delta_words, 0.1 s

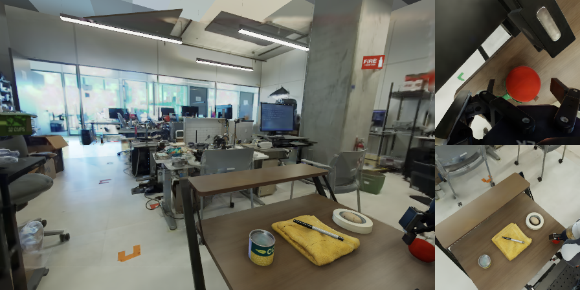R 564 333 422, -10 98 18, -95 -15 28, 84. Camera 368, 1 17 99, 100 -3 0

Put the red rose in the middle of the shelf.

R left 1 down 8 away 5 tipaway 0 open 1
